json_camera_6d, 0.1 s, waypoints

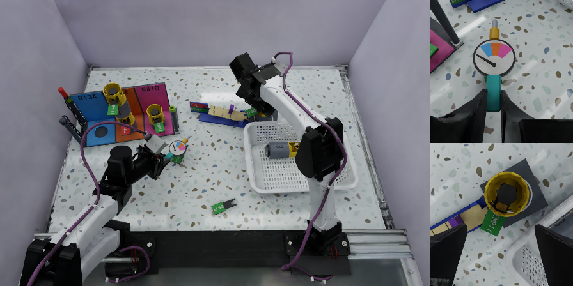R 152 -138 1004, 36 -6 93, 77 59 -26, 85. L -164 50 963, 59 -43 68, 76 57 -31, 18. Camera 967, 0 -49 -87
{"right": {"position": [0.152, -0.138, 1.004], "rotation": [0.530, -0.807, -0.260, 0.768, 0.587, -0.257], "gripper": 0.085}, "left": {"position": [-0.164, 0.050, 0.963], "rotation": [0.253, -0.700, -0.668, 0.763, 0.569, -0.306], "gripper": 0.018}}

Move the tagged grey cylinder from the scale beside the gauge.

{"right": {"position": [0.166, -0.133, 1.006], "rotation": [0.496, -0.826, -0.267, 0.767, 0.561, -0.311], "gripper": 0.086}, "left": {"position": [-0.164, 0.048, 0.961], "rotation": [0.250, -0.693, -0.676, 0.768, 0.567, -0.298], "gripper": 0.000}}
